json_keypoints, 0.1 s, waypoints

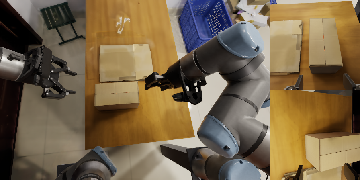R 337 -59 239, 1 42 -91, 3 91 42, 70. L 381 238 241, -2 -57 -82, -100 3 0, 70. Camera 182 60 743, 29 -8 -95, -11 -99 5
{"right": {"points": [336.0, -109.6, 347.4, 335.7, -99.6, 219.5, 338.0, -17.9, 257.8]}, "left": {"points": [383.7, 306.7, 339.6, 336.5, 239.3, 241.3, 426.5, 236.7, 241.1]}}

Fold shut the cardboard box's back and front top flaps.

{"right": {"points": [336.6, -114.4, 351.2, 336.2, -103.9, 223.4, 338.3, -22.2, 262.0]}, "left": {"points": [385.0, 312.1, 342.3, 336.8, 245.1, 244.1, 427.1, 241.1, 244.1]}}
